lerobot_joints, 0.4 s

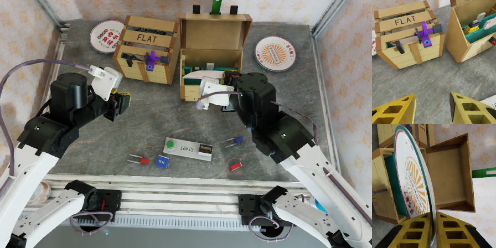R joints 36 67 64 -26 16 -64, 327 -122 303, 84 29 -46, 52 -17 84, 5. L joints -17 60 57 -35 6 6, 300 178 249, 70 -36 -62, -46 -89 0, 37. Camera 10 -29 844, 32 2 -95, 3 -100 -1
{"right_j1.pos": 35.6, "right_j2.pos": 66.6, "right_j3.pos": 64.1, "right_j4.pos": -25.6, "right_j5.pos": 15.8, "right_j6.pos": -63.6, "right_grip.pos": 5, "left_j1.pos": -16.5, "left_j2.pos": 59.9, "left_j3.pos": 57.0, "left_j4.pos": -35.0, "left_j5.pos": 6.0, "left_j6.pos": 6.0, "left_grip.pos": 39}

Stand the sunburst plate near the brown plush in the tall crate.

{"right_j1.pos": 32.2, "right_j2.pos": 71.3, "right_j3.pos": 68.9, "right_j4.pos": -32.0, "right_j5.pos": 10.2, "right_j6.pos": -61.5, "right_grip.pos": 0, "left_j1.pos": -16.6, "left_j2.pos": 59.9, "left_j3.pos": 57.0, "left_j4.pos": -35.0, "left_j5.pos": 6.0, "left_j6.pos": 6.0, "left_grip.pos": 38}
